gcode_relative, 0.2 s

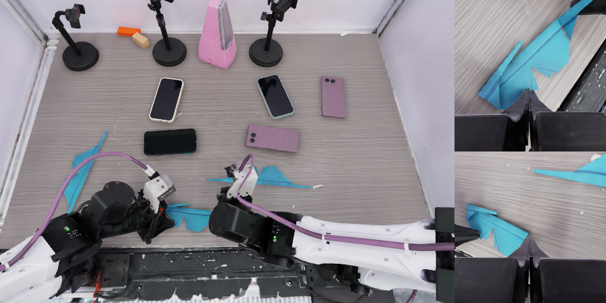R 135 3 43, 57 43 -70, 19 -90 -40, 0. L 110 120 22, 27 -69 -68, -71 -61 34, 0. Camera 15 -13 709, 38 -1 -92, 0 -100 1

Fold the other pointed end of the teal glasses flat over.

T1 G91 G1 X3.9 Y14.1 Z-7.0 A0.3 B-0.1 C0.3 S0.0
T2 G91 G1 X-0.1 Y-0.5 Z-0.1
